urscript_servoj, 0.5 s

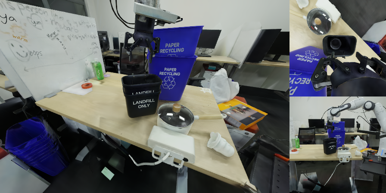R joints 12 28 0 -84 6 115 32, 692 180 296, 4 12 -99, 38 92 12, 88. Camera 331 448 396, 65 -54 -53, -63 -78 2
servoj([0.2150, 0.4928, 0.0078, -1.4589, 0.1075, 2.0139, 0.5582])
rq_move(1)

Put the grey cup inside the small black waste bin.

halt
